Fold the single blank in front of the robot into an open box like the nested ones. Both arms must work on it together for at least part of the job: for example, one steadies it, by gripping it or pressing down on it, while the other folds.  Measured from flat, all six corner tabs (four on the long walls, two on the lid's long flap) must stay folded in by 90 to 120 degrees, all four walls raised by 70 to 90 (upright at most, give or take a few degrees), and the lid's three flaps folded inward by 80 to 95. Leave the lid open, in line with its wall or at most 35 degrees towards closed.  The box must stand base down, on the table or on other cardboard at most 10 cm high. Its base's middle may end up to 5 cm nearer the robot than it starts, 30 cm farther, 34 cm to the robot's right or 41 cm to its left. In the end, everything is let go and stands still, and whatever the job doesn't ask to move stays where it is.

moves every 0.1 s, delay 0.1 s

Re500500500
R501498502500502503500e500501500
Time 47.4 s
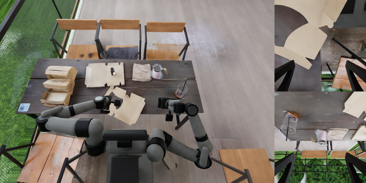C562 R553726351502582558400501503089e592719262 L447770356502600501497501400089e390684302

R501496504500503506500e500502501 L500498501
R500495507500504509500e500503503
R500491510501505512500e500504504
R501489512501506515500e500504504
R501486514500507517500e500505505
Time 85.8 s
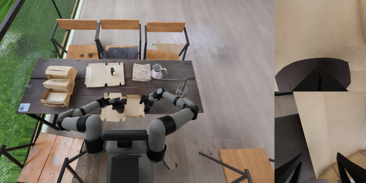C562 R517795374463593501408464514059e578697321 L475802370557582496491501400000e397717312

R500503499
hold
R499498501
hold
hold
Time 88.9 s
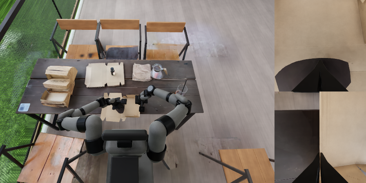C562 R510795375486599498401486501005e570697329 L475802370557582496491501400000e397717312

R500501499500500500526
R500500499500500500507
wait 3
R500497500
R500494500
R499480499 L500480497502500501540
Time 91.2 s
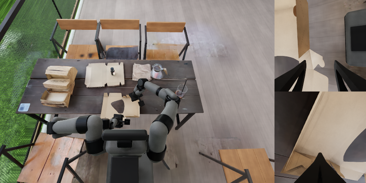C562 R499792382486599496414486451000e555702338 L477795339541586531495536407049e390706301

R499510499 L504494505e503492509
R498508498 L503495504
R500507499500499500500 L503498501
R500506500
R499505500500499500500
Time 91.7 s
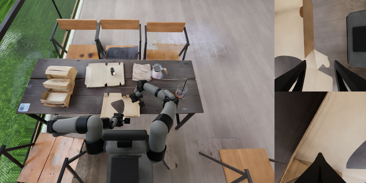C562 R499797382487599495415486449000e554705338 L477794341542585532496537407049e391705303

R499505500 Le503493507
R499505500499499501500 Le503492507
R499504500
hold
hold
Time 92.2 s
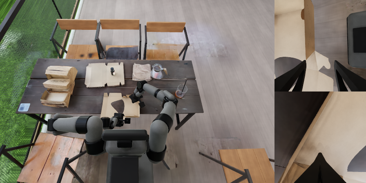C562 R499799382486599495416486447000e553707338 L478794341542585532496538407049e392703304

hold
hold
hold
hold
hold
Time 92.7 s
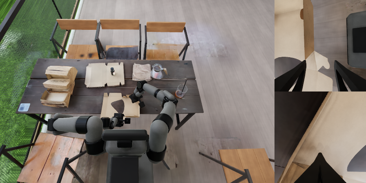C562 R499799382486599495416485448000e553707338 L478794341542585532496537407049e392703305

R499501499
R498503499
R498505499
R498505499
R499506500
R499506501
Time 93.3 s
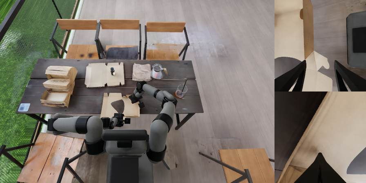C562 R498801381486599494416485447000e552708338 L478794341542585532496537407049e392703305

R499505500
R498504501
R499505501
R499505501
R500500500
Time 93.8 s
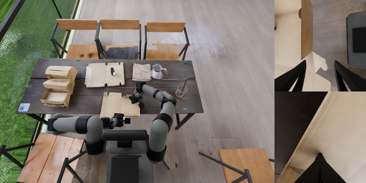C562 R498803382486599494417485447000e552709338 L478794341542585532496537407049e392703305

hold
hold
hold
hold
hold
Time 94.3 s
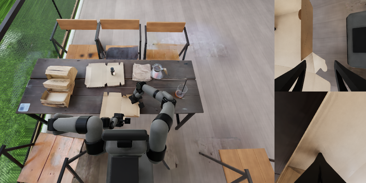C562 R498803382486599494416485447000e552709338 L478794341542585532496537407049e392703305

hold
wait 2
R500502500 L497502503
R500503500 L493504506
R500503500 L493504508
R500502500 L496503508
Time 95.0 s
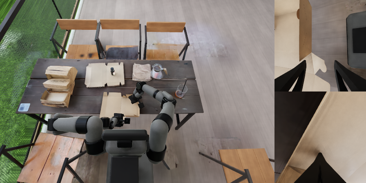C562 R498803382485599495416485448000e552709338 L477795341543584532496537407049e392703305

R500502500 L498501510
R500502499 L498500510
R501502499 L499496511e502492505
R501502499 L500492511e502490505
R501502499 L500489513
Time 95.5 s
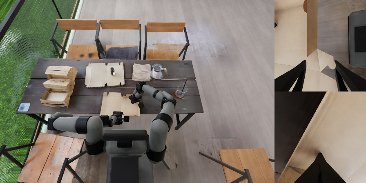C562 R498803382486599495416485447000e552709338 L476795345542585532496537407049e392702306

R501502499 L500488513
L499490514
R501502499 L500490515
L500496508493499499483
R501502499 L500501502485496499483
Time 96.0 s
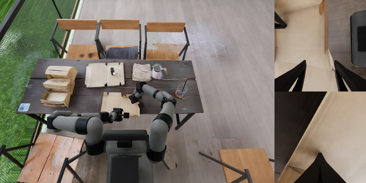C562 R498803382485599495416485447000e552709338 L476791350542585530496535406045e393699307

R501502499 L498503502483495499483
L499503501483495499493
R501501499 L499504500482495499488
L500504499482495499492
L500504499482494500489
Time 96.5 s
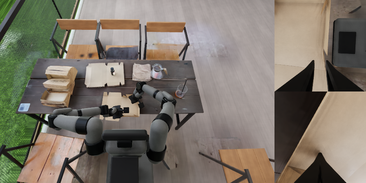C562 R498803382485599495416485448000e552709338 L475793350543590507505505400018e394700310

L500504499481494500494
L501503500482495499488
L501503499482495498492
R501501499 L501502499489497499500
R501501499 L501502498496499500500
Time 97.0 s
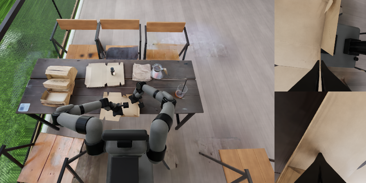C562 R498803382485599495416485448000e552709338 L475794350545588484514475404003e396702314

R501502499 L501501499499500500533
R501502499 L501501499499500500533
L501500499499500500525
R501501499 L499500499500500500506
R501501499
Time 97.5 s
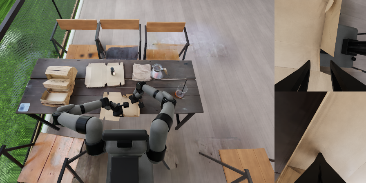C562 R498803382485599495416485448000e552709338 L475795350545588483515474405034e397703315

R501501499
R501502499
R501501499 L500497500
R501501499 L500494500
R501501499 L501479500
R500501499 L499467500
L499475504
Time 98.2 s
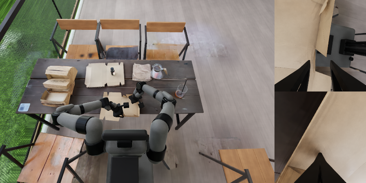C562 R498803382485599495416485448000e552709338 L476791348545587481514472405034e396701313

L484491503508501502525
R501501499 L471501497514503502525
R501501499 L461503494515503503515
L459502497514502503500
R501502499 L461501497513502502500
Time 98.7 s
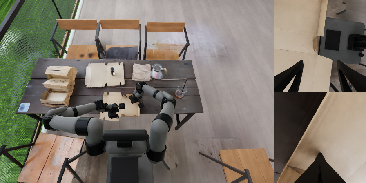C562 R498803382485599495416485448000e552709338 L466787348543590494511488401059e391691305

R501501499 L461500496512502502500
L460500496512501503500
R501501499 L462501495512501503500
L466500496511502502500
L471500497509502502500
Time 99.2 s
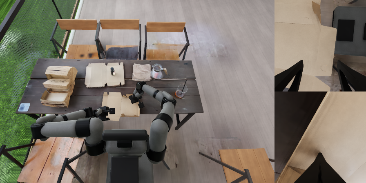C562 R498803382485599495416485448000e552709338 L448787346540591511506510401059e387682292

L475501497507501502500
R501501499 L480501497506500501500
L484501497505500501500
R501501499 L487502497504500501500
R501501499 L490501498503501501500
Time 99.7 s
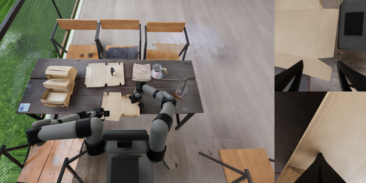C562 R498803382485599495416485448000e552709338 L438787345539590521504521402059e387677286

R501501499 L491501498504501501500
R501501499 L492501499506501501500
L493501498507501501500
R501501499 L493501498506501501500
R500501499 L493501498506501501500
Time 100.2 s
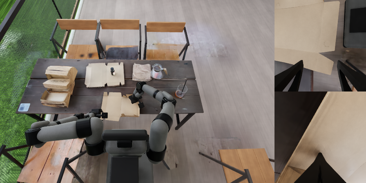C562 R498803382485599495416485448000e552709338 L435787345539588528502529404059e387676284

L493501498506501501500
R501501498 L496501497503501501500
R501501498 L498501498
hold
R499501498
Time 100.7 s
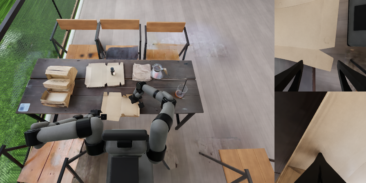C562 R498803382485599495416485448000e552709338 L433787344538587532500535406059e387676283

R499501498
R499501498
hold
R499501498
hold
R500502498 L498507503
R500503498 L496515505
R500502499 L499515505
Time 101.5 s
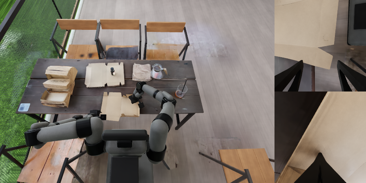C562 R498803382485599495416485448000e552709338 L431789344537587532501535406059e387676284

R501503499 L505508507
R501503499 L504503510
R500502499 L502502511
R501502498 L504496511
R501502499 L505492509
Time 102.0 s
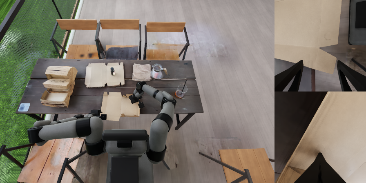C562 R498803382485599495416484448000e552709338 L432793347537587533500535406059e387680287

R501503498 L505490509
R501503498 L506487512
R501503498 L506488514
R500502498 L506489516
R501503498 L505491516
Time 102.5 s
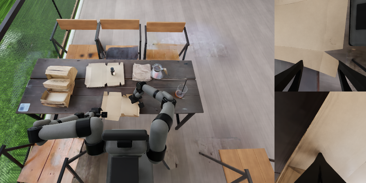C562 R498803382485599495416484448000e552709338 L433790350537587532500534406059e387679287

R501503498 L506493515
R501503498 L505497508492500499479
R501503498 L503502501484500499479
R501503498 L501502501482501500479
R501503498 L502503500482501500492
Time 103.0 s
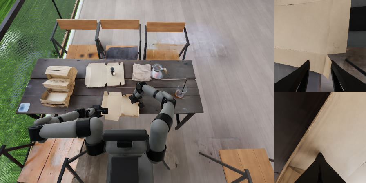C562 R498803382485599495416484448000e552709338 L434789352538591519500520402035e387680290

R501503498 L504502499481501500486
R501503498 L504502499481501500491
R501502498 L504502500482501499486
R501503498 L504502500482502499491
R501503498 L505503499481502500485
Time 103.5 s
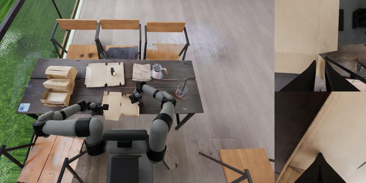C562 R498803382485599495416484448000e551709338 L434791350537592487498486401012e388684297

R501502498 L506502499481501499491
R502503498 L504501498488500499500
R502503498 L504499501496500499500
R501503498 L504499501499500499534
R501502498 L503498501499500499534
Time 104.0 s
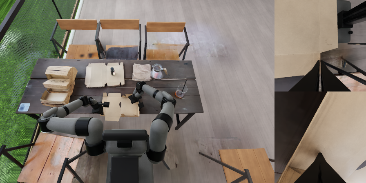C562 R497803382485599495416484447000e551709338 L434792350536588469496468405006e389688303

R502502498 L503498501500500499525
R502502498 L503498501500500499505
R501502498 L503498501
R501502498 L502498502
R501502498
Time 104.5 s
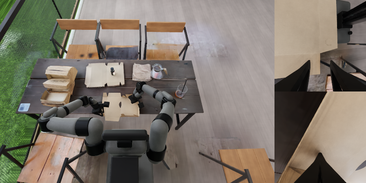C562 R497803382485599495416484447000e551709338 L435792350537588469497468405034e389688303

R501502498 L501497500
R501502498 L500494499
R501502498 L500480499
R501502498 L500468499
R501502498 L497476501
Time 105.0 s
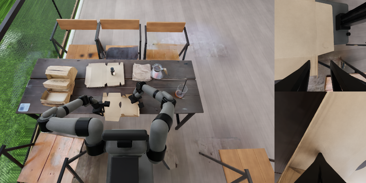C562 R497803382485599495416484447000e551709338 L436787350538587468496467406034e390687303

R501502498 L501493514501501504526
R501502498 L507503525500502507526
R501502498 L512502528501503506515
R502502498 L513501530502503505500
R501502498 L510502533501502505500
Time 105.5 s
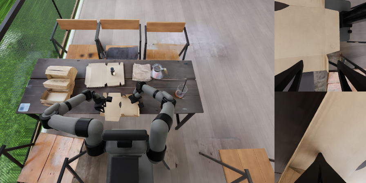C562 R497803382485599495416484447000e551709338 L439784359531589468496467406059e392687308

R501502498 L509502536502502505500
R501502498 L514501534502503505500
R501502498 L513502534501502505500
R501502498 L513501535501502505500
R502502498 L512501535501502505500
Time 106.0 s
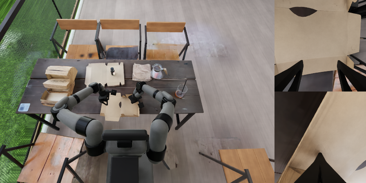C562 R497803382485599495416484447000e551709338 L443785376522592468497468405059e400694320

R501502498 L513501535501502505500
R501502498 L513501534502502505500
R501502498 L514502534502503505500
R501502498 L513504534501503505500
R501502498 L513504531501503504500
